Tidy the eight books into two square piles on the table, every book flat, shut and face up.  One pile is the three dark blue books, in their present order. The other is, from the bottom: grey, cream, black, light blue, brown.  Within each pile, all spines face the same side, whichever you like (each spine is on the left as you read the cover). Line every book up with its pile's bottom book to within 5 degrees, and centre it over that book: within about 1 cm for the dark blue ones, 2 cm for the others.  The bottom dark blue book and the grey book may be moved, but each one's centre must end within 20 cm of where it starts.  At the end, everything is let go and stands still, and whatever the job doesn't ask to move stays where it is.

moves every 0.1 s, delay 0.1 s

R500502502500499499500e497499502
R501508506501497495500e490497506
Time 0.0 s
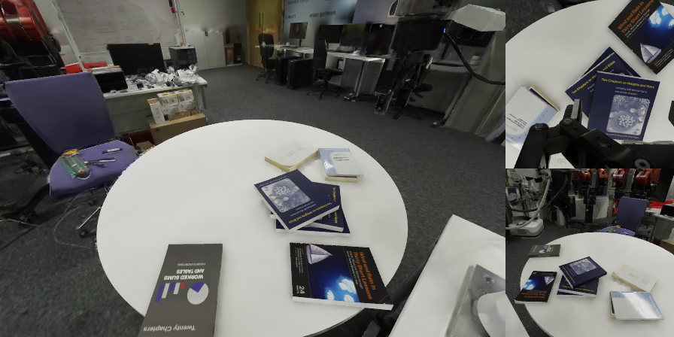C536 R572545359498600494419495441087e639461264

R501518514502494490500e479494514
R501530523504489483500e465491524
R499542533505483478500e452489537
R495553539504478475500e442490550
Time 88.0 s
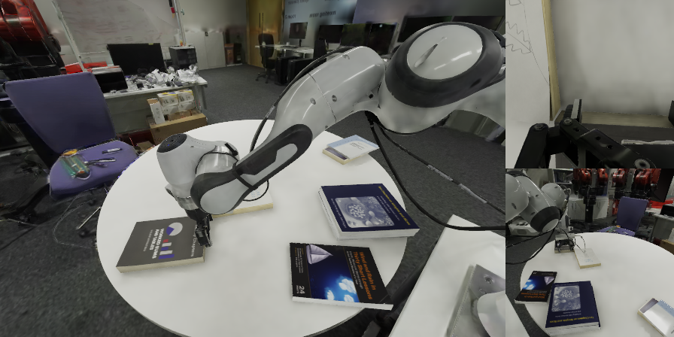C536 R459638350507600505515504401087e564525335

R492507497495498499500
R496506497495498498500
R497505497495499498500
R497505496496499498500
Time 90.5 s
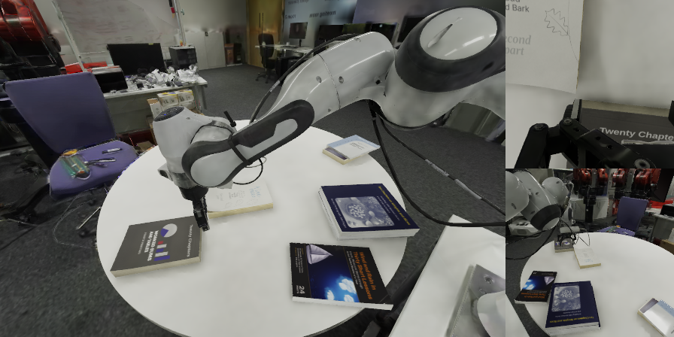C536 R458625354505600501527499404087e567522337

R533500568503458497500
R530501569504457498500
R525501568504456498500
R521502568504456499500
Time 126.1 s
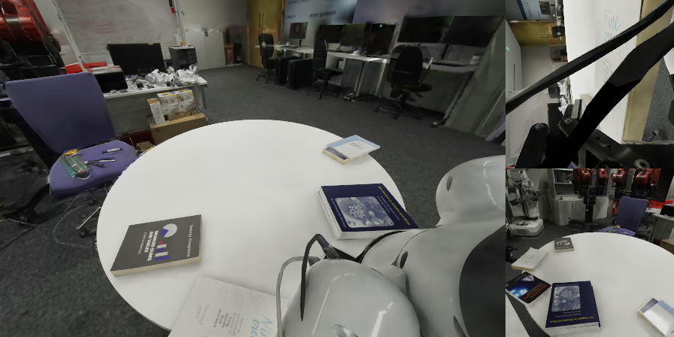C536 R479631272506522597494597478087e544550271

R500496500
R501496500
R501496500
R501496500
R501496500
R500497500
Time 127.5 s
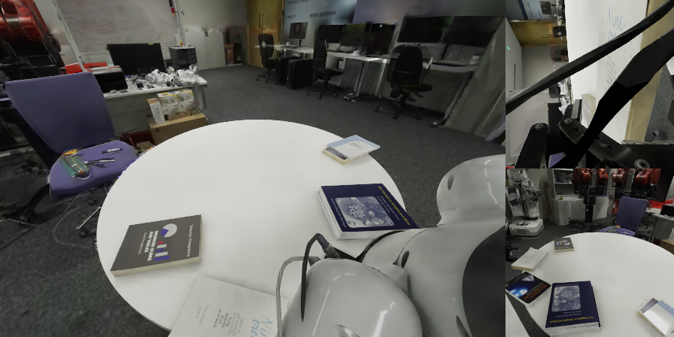C536 R479630271506522597495597478087e544549271

hold
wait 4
R500502508
R500504517
R500506525
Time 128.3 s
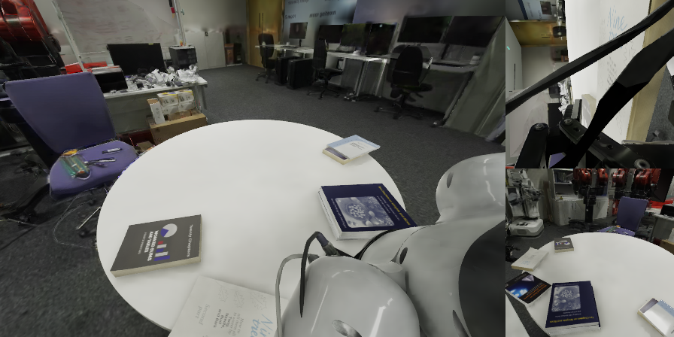C536 R479630272506522597495598478087e544549272

R499507529
R498507526e498489513
R496507522e498487508
R495503513
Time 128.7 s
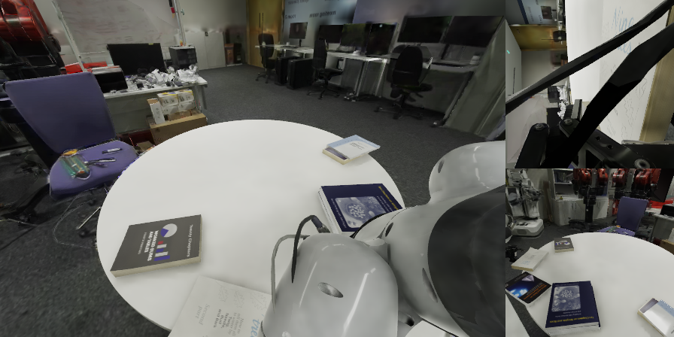C536 R480631280509522597496598478087e543548277

R495499505500498502500
R495497500
R495497499
R495498497500498502484
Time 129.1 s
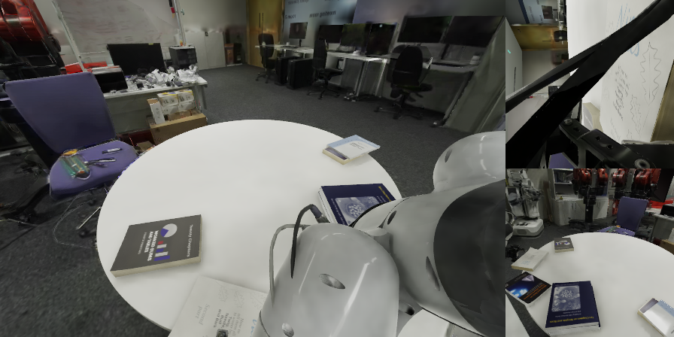C536 R480631283509521597496598479087e543546279

R495498494500498502484
R495499493500498502471e500491488
R495498492500498502482e500491487
R494496493500498503470
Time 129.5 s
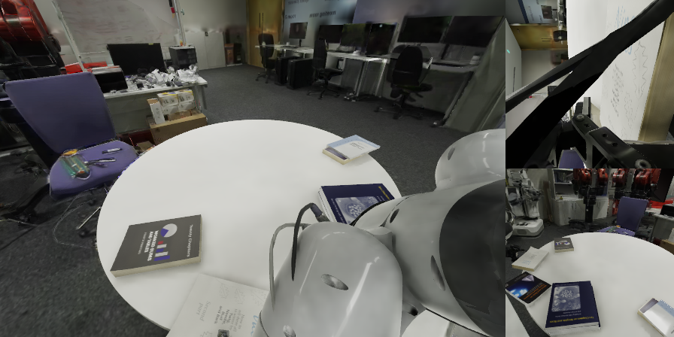C536 R481630282509522597496598478067e543545278

R493495495500498503477
R493496498500498503460
R494498501500498502460
R494494501500498502460
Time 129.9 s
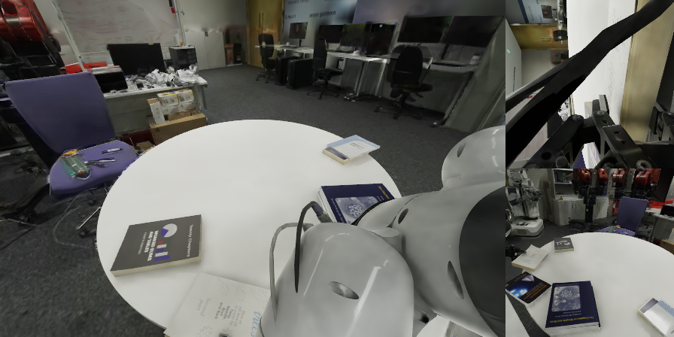C536 R481629280509522597496598478037e543543277

R494489501500498502467
R494471501499498502474
R495454501498498503474
R489444506497497503474
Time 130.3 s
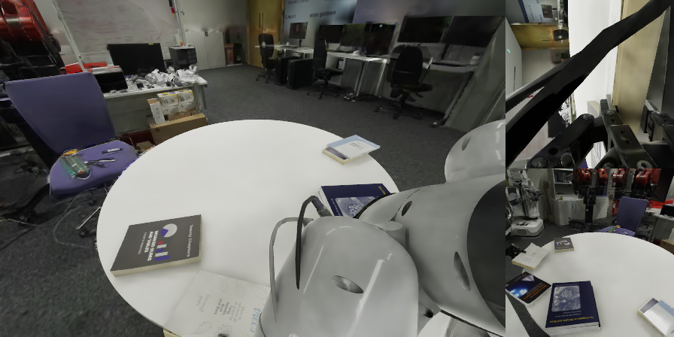C536 R480625281508522597496597478025e543539278

R484439512497496503490
R470455527498492501490
R458475540499489500490
R447492548500485500490
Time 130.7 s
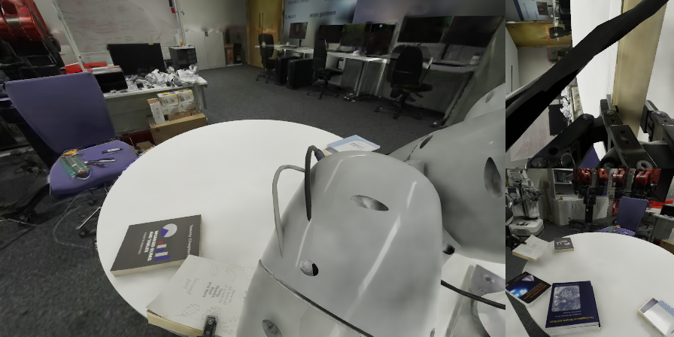C536 R477611283506525597493597476025e543529283

R439500552501483500490
R436501552502482500490
R435499550502482500490
R434496547503482500490
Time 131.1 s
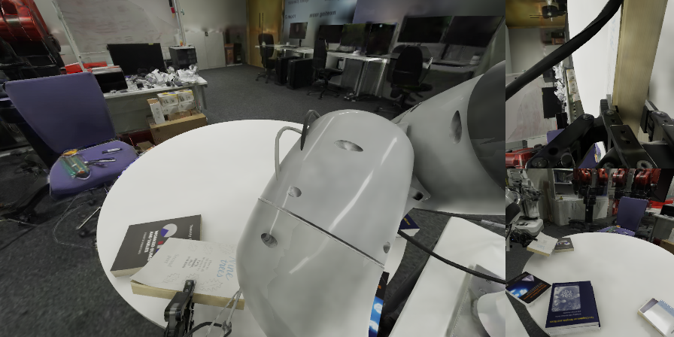C536 R461611301494527596496596472025e545526292

R432494546503482500490
R431493546503483500490
R430493546503483500490
R431495544503484500490
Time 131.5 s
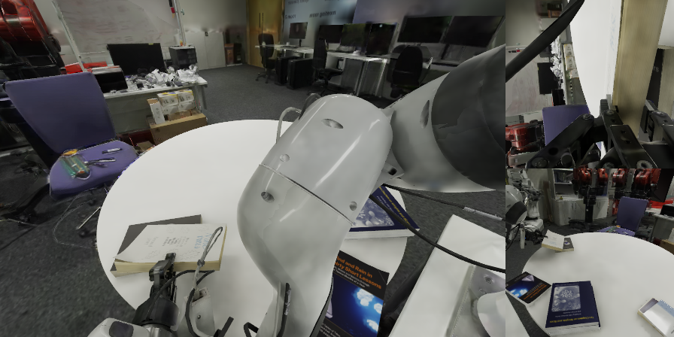C536 R445612317481528594501596472025e546526299

R433498543503484500490
R448510529503488501490
R462522515503491501490
R475522503503494500490
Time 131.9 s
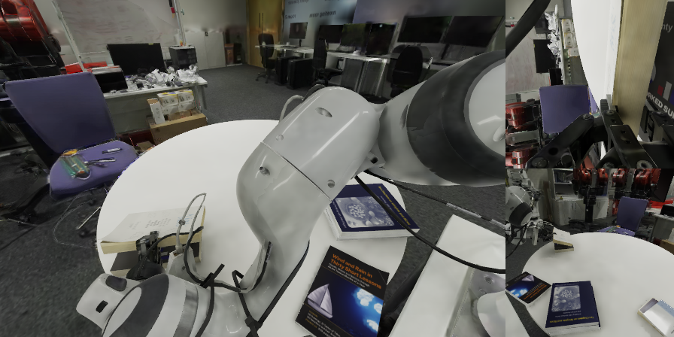C536 R431612330470528591503596472025e546528303

R480515496503495500490
R481505494504496500490
R481498495504496501490
R481496497504496501490
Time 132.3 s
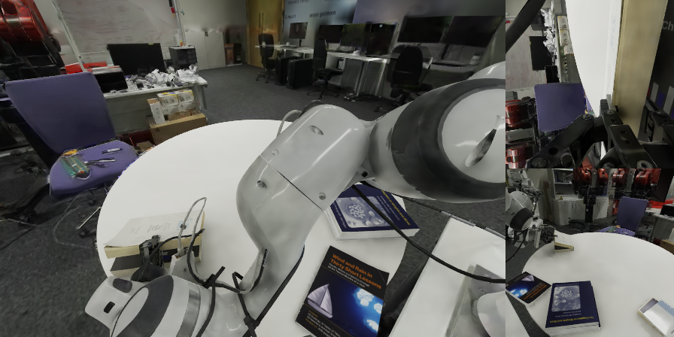C536 R430618331469529591505596471025e546533303

R483496498504496501490
R486498499503497501490
R491499501
R494499502
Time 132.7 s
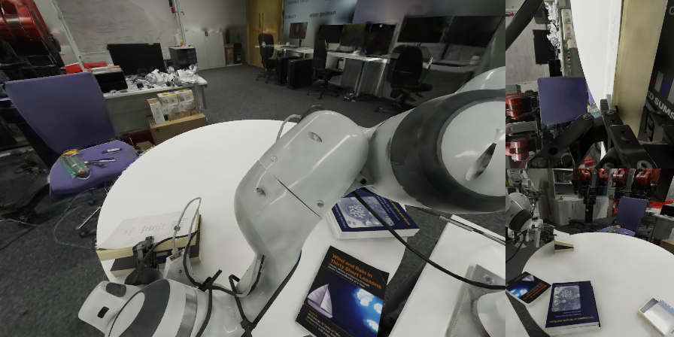C536 R427617330466526590505596474025e545534301

R497499502
R499499501
hold
hold
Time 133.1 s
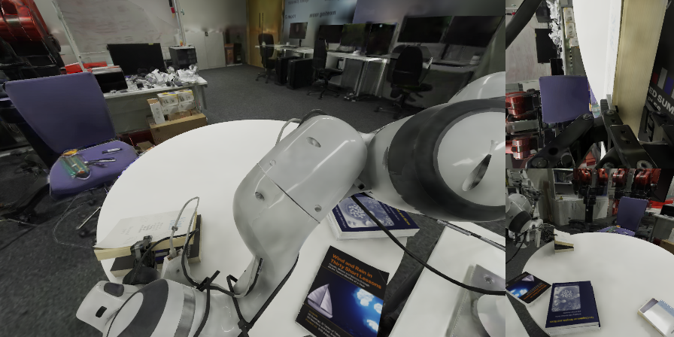C536 R425617330465525590505597475025e545536301

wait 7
R505505503500504499490
R508510506500507499490
R508513506500507499490
R508514505501507499490
R507510503501506499490
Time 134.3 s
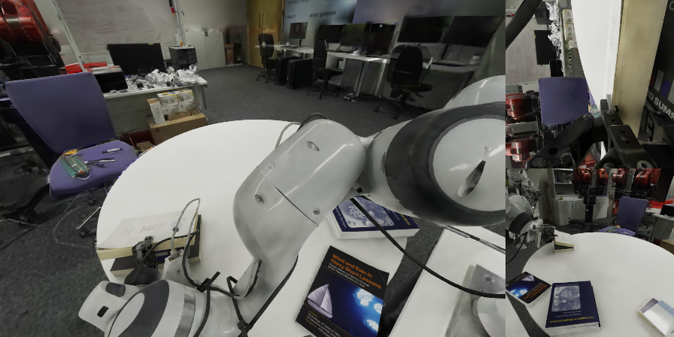C536 R426619331467526591504597474025e545537300

R506506502501505499490
R505506502500505499514
R506508502500505499506
R506507501500505499512
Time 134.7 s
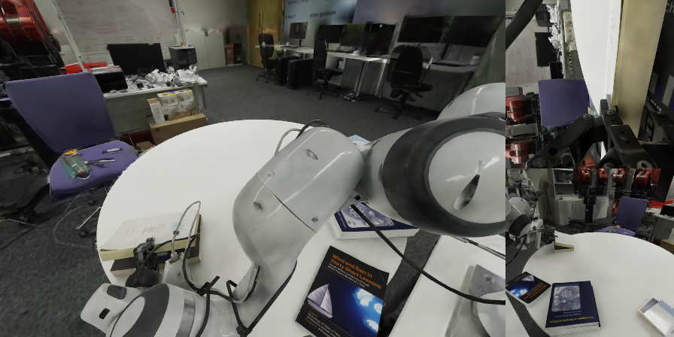C536 R426621331468525591505597475028e545539299

R506507500500504499505
R507505494500504499507
R508503489500504499500
R510502481499504499500
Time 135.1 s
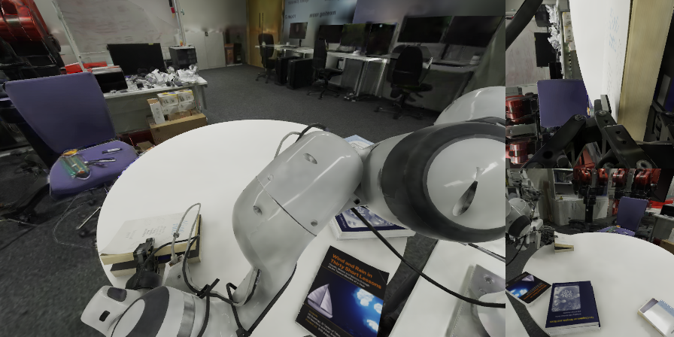C536 R426622330468525591505597475038e544540298

R512502474498505499500
R513501472493505498506
R514499472488505498506
R514491477481505496517
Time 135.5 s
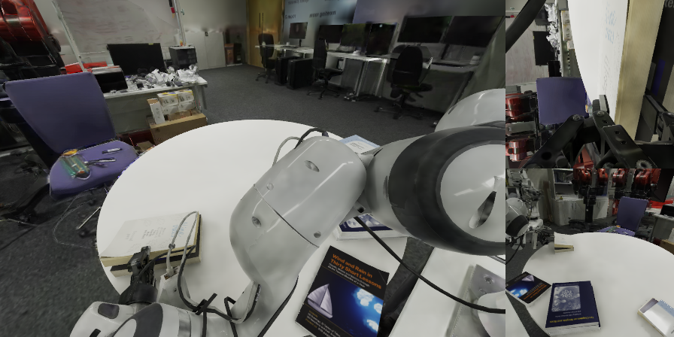C536 R426622323468527591505596473043e544539296

R515483481477504495512
R515464486473503494527
R513450488471501493518
R513459492479500495517
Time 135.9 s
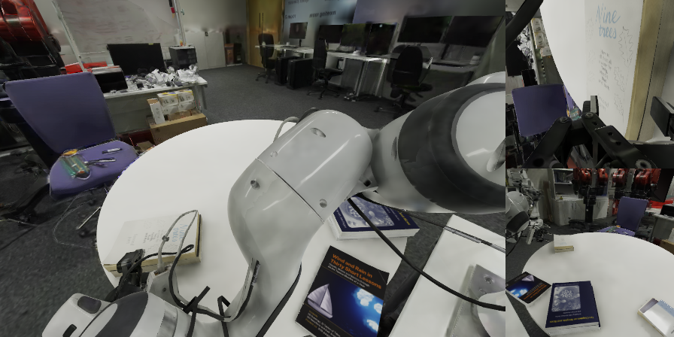C536 R427616316472546584506588453062e545532300

R513474495487499496508
R514495495493499497500
R513508493496499497500
R511510494496500497500
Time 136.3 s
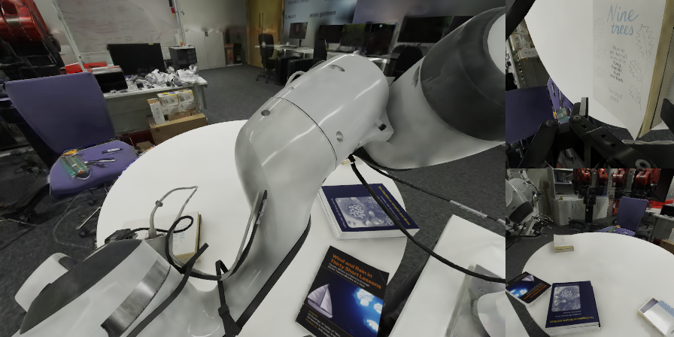C536 R427606316473557578508582443075e548523307

R509506496497501498500
R506503499497501499500
R504499500
R502497500
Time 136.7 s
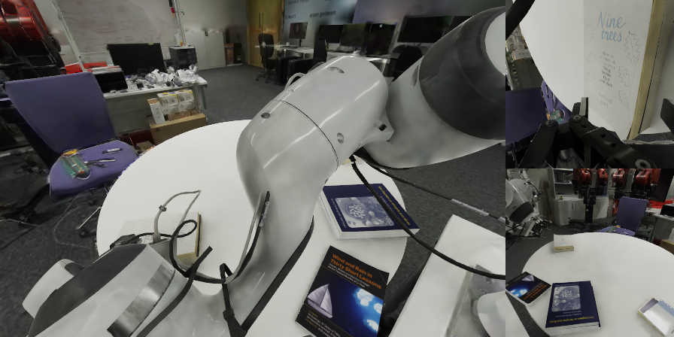C536 R430608315474559577510580441075e549523307

R501496500
R500497499
hold
hold
